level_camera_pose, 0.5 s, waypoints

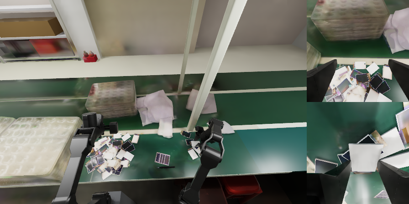R 298 847 406, -37 93 0, -4 -1 -100, 39. L -301 602 403, -7 65 76, 100 2 7, 86. Camera 881, -1 71 70, 100 2 0
R575712351463593500496499400039 L425650351493565576600502507086

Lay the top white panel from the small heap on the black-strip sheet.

R575707352463593500496499400033
